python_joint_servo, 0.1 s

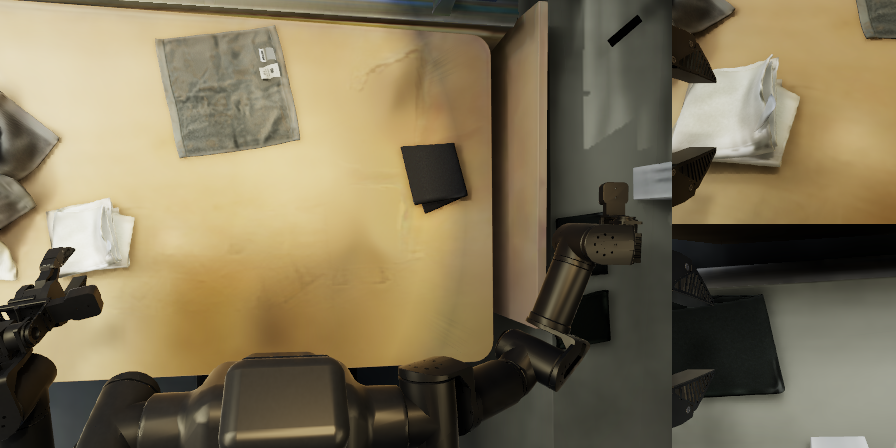R joints 1 -59 -20 -75 40 71 78, 264 -812 84, -2 -38 -93, -4 -92 38, 61. L joints 55 26 58 -154 -31 12 -83, 222 424 130, 42 7 -91, -89 -14 -42, 62. Camera 299 2 1062, 1 -14 -99, -1 -99 14
right.servo_j([0.017, -1.038, -0.350, -1.314, 0.704, 1.232, 1.364])
right.gripper.move(0.061)
left.servo_j([0.957, 0.451, 1.021, -2.682, -0.545, 0.213, -1.456])
left.gripper.move(0.062)

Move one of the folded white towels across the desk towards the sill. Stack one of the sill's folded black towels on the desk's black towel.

right.servo_j([0.018, -1.036, -0.350, -1.313, 0.704, 1.233, 1.364])
left.servo_j([0.959, 0.452, 1.021, -2.682, -0.544, 0.215, -1.454])
left.gripper.move(0.061)
